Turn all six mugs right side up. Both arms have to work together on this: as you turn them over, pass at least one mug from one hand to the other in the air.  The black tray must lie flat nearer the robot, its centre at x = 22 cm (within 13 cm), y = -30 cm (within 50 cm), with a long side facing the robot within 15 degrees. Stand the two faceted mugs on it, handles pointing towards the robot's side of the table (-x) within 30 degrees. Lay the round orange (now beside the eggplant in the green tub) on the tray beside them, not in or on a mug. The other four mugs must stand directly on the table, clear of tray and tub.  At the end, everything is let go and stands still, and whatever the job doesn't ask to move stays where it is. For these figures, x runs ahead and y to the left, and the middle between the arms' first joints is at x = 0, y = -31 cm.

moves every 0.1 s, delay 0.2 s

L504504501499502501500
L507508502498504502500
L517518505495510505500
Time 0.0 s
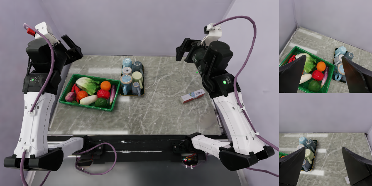C559 R555602373489508599599511510088 L421607372486520597594471519088

L526526508492516508500
L534531510490520510500
L536535511489523511500
L528527508492518509500
L528528506492518509500
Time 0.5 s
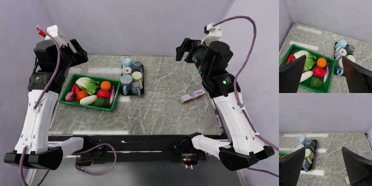C559 R555602373489508599599511510088 L429618375501530595598480506088

L530527506492519510500
L526521505494517508500
L528526507492518509500
L529530506491519509500
L525523504493516508500
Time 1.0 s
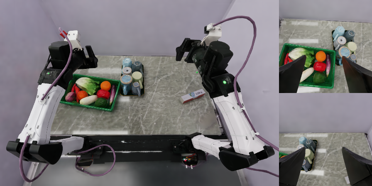C559 R555602373489508599599511510088 L437627377513539591599488491088

L528525505493518508500
L529526505493520509500
L525519504495517507500
L528522505493519508500
L529522505493520508500
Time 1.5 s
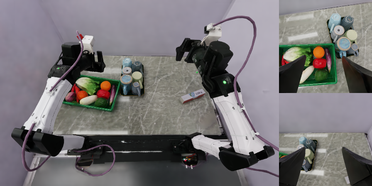C559 R555602373489508599599511510088 L447640380527553581596495471088

L525513504496517507500
L528513506495518507500
L530513506495519507500
L525505506497517505500
L528512506496518506500
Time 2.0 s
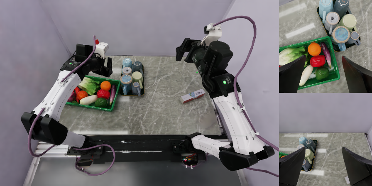C559 R555602373489508599599511510088 L456651382536564568589500454088

L529517504494520507500
L525509504496517505500
L528514505495519506500
L528517504494520507500
L524510504496517505500
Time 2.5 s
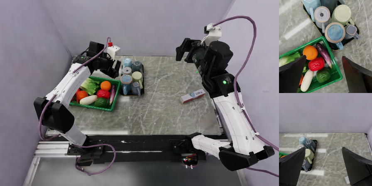C559 R555602373489508599599511510088 L463660384541573555580501440088

L528515503494518506500
L526516501493518506500
L525511502494517505500
L523512501495516504500
L518512498495513503500
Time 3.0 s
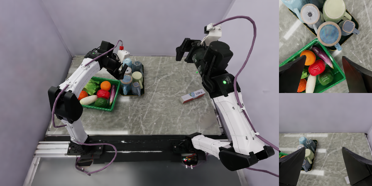C559 R555602373489508599599511510088 L472669387543581540566502425088

L516508498496512502500
L515505500497510501500
L514503499497509501500
L512500498498508500500
L511500498498507499500
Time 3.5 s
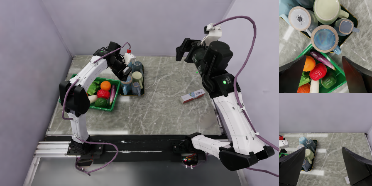C559 R555602373489508599599511510088 L475674388542585532559501419088

L510500498499506499500
L510501499499506499500
L511501500499505499500
L510499500499505498500
L509496499500504498500
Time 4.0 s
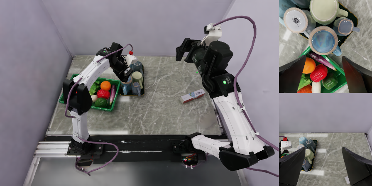C559 R555602373489508599599511510088 L477678388542587528556500417088

L508493498500504498500
L508492498500503498500
L508492498500503498500
L508492498500503498500
L507494498500503498500
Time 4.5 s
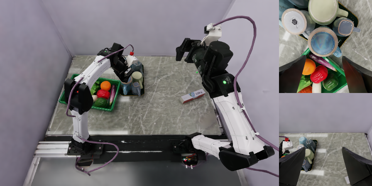C559 R555602373489508599599511510088 L477678388542587528555500416088

L504498498
L501501498
hold
hold
hold
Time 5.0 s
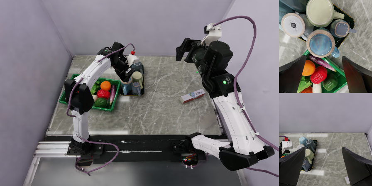C559 R555602373489508599599511510088 L479676388544586526552499415088

hold
L499502503
L499503504
L500509507
L500514510
L501520512
L503525514
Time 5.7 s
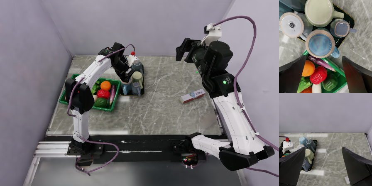C559 R555602373489508599599511510088 L479678388543587525552498415088

L505531512503499499500
L505537510
L504538508
L505534509
L504528506
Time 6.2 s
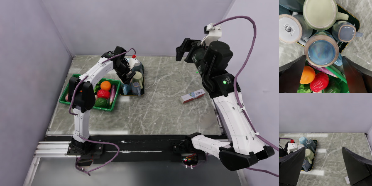C559 R555602373489508599599511510088 L480687391544586526552499415089

L503523504
L503513503
L503507502
L502506501
L501506500
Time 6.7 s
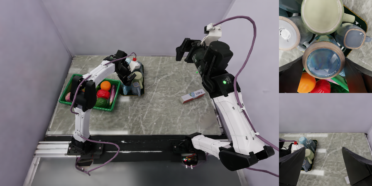C559 R555602373489508599599511510088 L481693392544586526552500415089

L501506500
L501506500
L501505500
L501502500
hold
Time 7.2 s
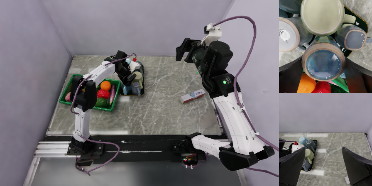C559 R555602373489508599599511510088 L481695392544586526552500415089

hold
L499500499500500500460
L498500499500500500460
L498500499499500500460
L498500499499500500460
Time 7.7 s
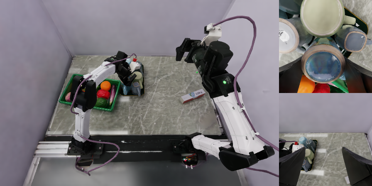C559 R555602373489508599599511510088 L482695392544585527553500415087

L498500499500500500460
R499502500499500502462 L498496499
R498504500498499504462 L498492499
R495509501495498509473 L498477498
R493514501493497513500 L498462497
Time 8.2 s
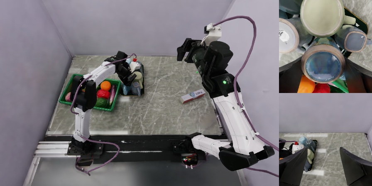C559 R555602373489508599599512510051 L482695392544585527553500415087

R494514502493497512500 L497460497
R494516503492497512500 L499446500
R493516502492497513500 L500439502503500499490
R492517502491496514500 L500432502504500498490
R492519502490496515500 L499430501504500498490
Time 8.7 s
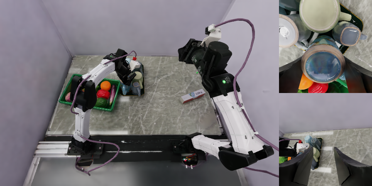C559 R553605373485512598596524512051 L481688390543587523553497415087

R492519502490496516500 L499436498502499498490
R491518502491496515500 L498447494
R490520502490496517500 L499459492495497494490
R489520502489495519500 L500467488491496490490
R489521502488495521500 L503475487487493484490
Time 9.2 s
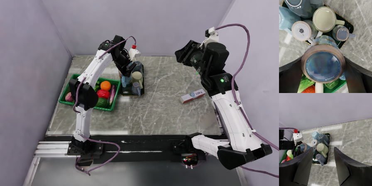C559 R550611374479518596591541512051 L481667392545585528554500416087

R488521503488495522500 L506478488486492479490
R487521502488494523500 L506480490486490476490
R486518502489494523500 L507479492486489474490
R486515503490494523500 L509476493487489473490
R485512504492494524500 L513462494491489470490
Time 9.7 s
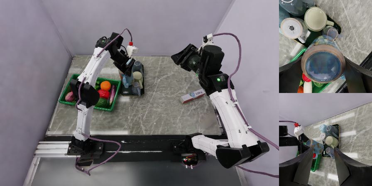C559 R547621374470528591578562507051 L482668388554583515560474425087

R485510504492494524500 L515450496495489468490
R486510504492495524500 L516443495497488467490
R486508504492495524500 L516441496497488467490
R486507504493495524500 L517442497496489467490
R487507504493495524500 L517445499495490466490
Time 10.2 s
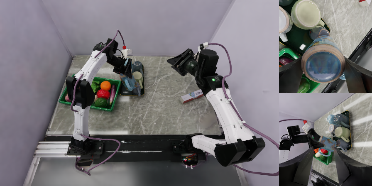C559 R542629374458531585560580500051 L484670385569571511564446445087

R487507504493495524500 L516447499495490466490
R487507504493494524500 L514447498495490466490
R488506504493494524500 L513443498496490466490
R488505504493494524500 L513438500497491466490
R488505504493495523500 L513436500498491466490
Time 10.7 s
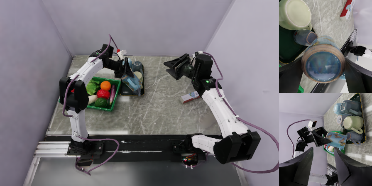C559 R537637375447530579537592490051 L488671383583554514556423469087

R488504503494495523500 L512436500499492466490
R488504503494495523500 L511437499499492466490
R488504503494495524500 L509436500499492467490
R489504503494494524500 L508435500500492467490
R487499504496495519500 L506434501503494470490
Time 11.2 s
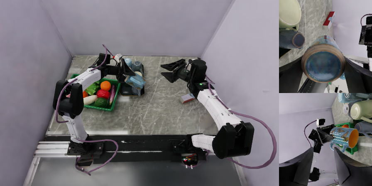C559 R533644376437525573514597478051 L492669381591533524536407495087

R486494503499496515500 L505434500506496474490
R486489503501497510500 L504434499509497478490
R486489501502497508500 L503438498510498482490
R488493500501498506500 L501444498511499485490
R490495501501498504500 L501447498512499488490
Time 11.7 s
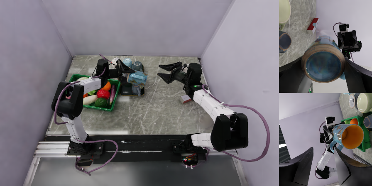C559 R529646378431519570498596472051 L493665382593516532514401510087

R491496502502499503500 L501450498512499489490
R490496503 L501453498512499490490
R491496503 L501455498512499491490
R494495503 L501455499513499492490
R498495504 L501457499513499494490
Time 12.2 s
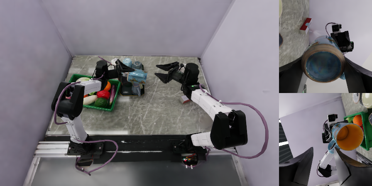C559 R525646377429517568496596472051 L493662382594510534506401513087

R500495504502502501500 L501458499514499494490
R500495504 L501460499514499495490
R500495503 L501462499513499495490
R499496502 L501469500511500496490
R499497501 L500480501508500498490
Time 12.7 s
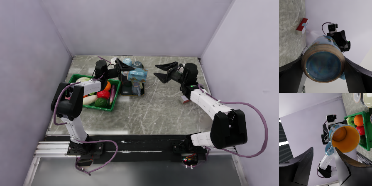C559 R525646378429516569495596472051 L493656381594505535502400508087

R499497501 L500492504504500499490
R500498500 L500498504
L500499504
R500498500 L500500504
L500502503
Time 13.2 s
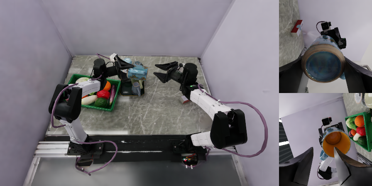C559 R524645378430516569495596473051 L493651381594500535500400501087

R500498500 L500504502
L500506502
R500498500 L500506502
L500506501
L500506501
L500506501
L500506501
L500505501
L500504501
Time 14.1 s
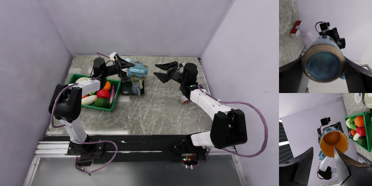C559 R524645378430516569495596473051 L493650382594500535500400501087

hold
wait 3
R496499501
R492498503
R482497506
R474499509
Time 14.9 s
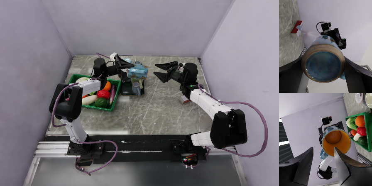C559 R524644378429515569495597474051 L493651382594500535500400501087

R469503511
R469505511
R473505511498503500500
R477504511499503500500
R485502510500503500500
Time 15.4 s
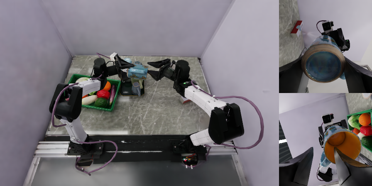C559 R511643380427515567496596474051 L493651382594500535500400501087

R491501508500503500500
R497500506500503501500
R499499505
R500500504
R500500503
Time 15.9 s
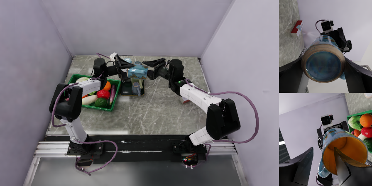C559 R507644382429516568496596473051 L493651382594500535500400501087

R499500503
R499500502
R499500502
hold
R500499501501500500460
R500500500501500500460
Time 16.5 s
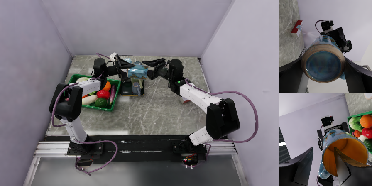C559 R507644383429516569495596473051 L493651382594500535500400501087

R500500500500500500461
R500500500500500500488
R501499499501500499493
R501499499501500499493
R501499499501500499493
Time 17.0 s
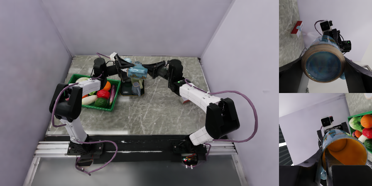C559 R507644383429516569495596472008 L493651382594500535500400501087

L500501499499500500514
hold
hold
hold
hold
hold
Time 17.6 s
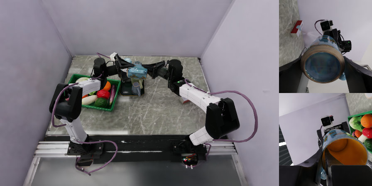C559 R506644383429516569495596473007 L494651382594500535500400501089

R503500499 L496500501
R506500498 L493500501
R515500497 L485501502
R524501495 L479501503500500501500
R535505498499500495494 L477504504501499505500
R543510502498501491494 L477508506502498510500
R545515506497500484494 L488512503503499517500
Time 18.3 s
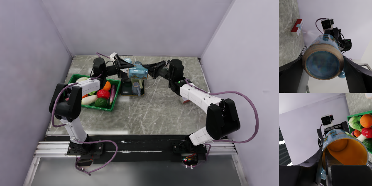C559 R512645383430518570499597474007 L490652383594501534501400501089

R542514506497497482494 L497514499504500522500
R525499501499494488494 L501513495503501519500
R522490503502493488494 L501520494501499521500
R523493506501492487494 L504527493500499524500
R518495505500493490494 L504525493499499521500
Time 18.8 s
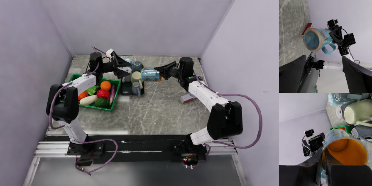C559 R528654387440538571520593468007 L487652385592514536517402494089

R525502509499494488494 L504524492500500523500
R528509509497495486494 L503526492501499524500
R521505507498495489494 L501522492500499521500
R526505509498496488494 L502523492501500523500
R529506511498497485494 L501526492501500525500
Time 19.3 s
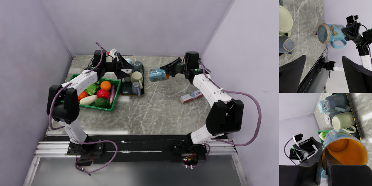C559 R539657391448553567543584467007 L491659385586534538541409490089

R524503510498497489494 L499523493500500521500
R529506513499499486494 L500527492500500523500
R533510512498499484494 L499533492499499526500
R525507510498499488494 L498531493498499522500
R530507513498499486494 L499532494499500524500
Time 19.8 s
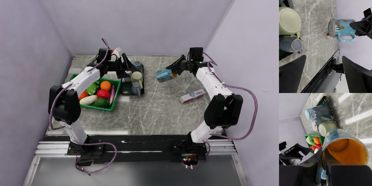C559 R549661394457564564559574467007 L492661384578548541557419486089

R534510514498500484494 L497537494498499526500
R527506511498500488494 L496536495497499523500
R532508513499500486494 L497537493497499525500
R535510513498500484494 L496537493498499527500
R528506512499500487494 L495533494498499524500
